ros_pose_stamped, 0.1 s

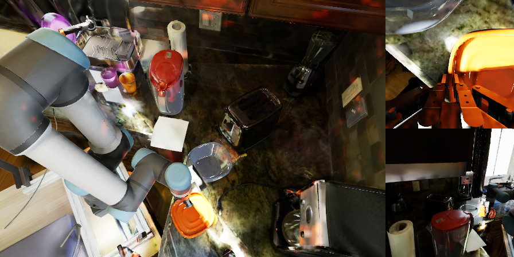R 266 -195 24, 1 0 -100, 0 -100 0, 9. Camera 195 -385 962, 25 41 -88, 85 -53 0
pose: {position: {x: 0.2660, y: -0.1950, z: 0.0235}, orientation: {x: 1.000, y: -0.001, z: 0.005, w: 0.000}}
gripper: {position: 0.0092}

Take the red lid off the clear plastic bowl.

pose: {position: {x: 0.2658, y: -0.1935, z: 0.0225}, orientation: {x: 1.000, y: -0.001, z: 0.001, w: -0.002}}
gripper: {position: 0.0264}
